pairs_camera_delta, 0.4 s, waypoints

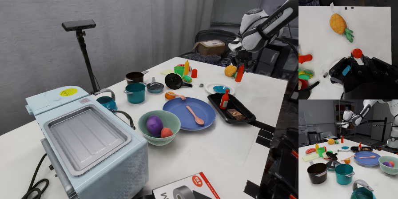R 566 -180 963, 25 66 71, 75 33 -57, 33. Camera 492, -2 -84 -54

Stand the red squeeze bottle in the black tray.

position x=-93 y=+25 z=-122 rotation rx=+0.3 ry=+9.9 rz=+6.4 grip=-33
